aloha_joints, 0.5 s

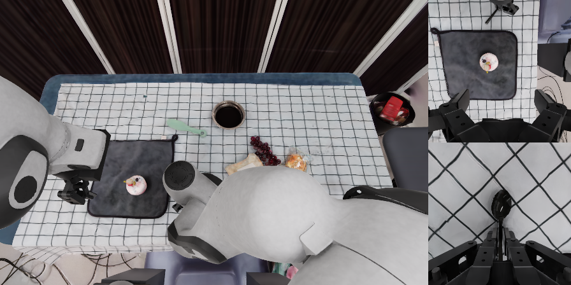R joints 24 18 16 -147 -18 164 143, 325 55 21, 1 1 -100, -75 67 0, 8. L joints 0 -41 0 -154 0 112 45, 325 252 309, -2 0 -100, -100 1 2, 85. Camera 191 -25 842, 39 1 -92, 3 -100 1
[0.003, -0.713, 0.006, -2.680, 0.007, 1.953, 0.793, 1.00, 0.422, 0.314, 0.274, -2.563, -0.310, 2.868, 2.493, 0.09]

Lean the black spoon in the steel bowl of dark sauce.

[0.003, -0.713, 0.006, -2.680, 0.007, 1.953, 0.793, 1.00, 0.392, 0.271, 0.305, -2.574, -0.279, 2.836, 2.464, 0.00]
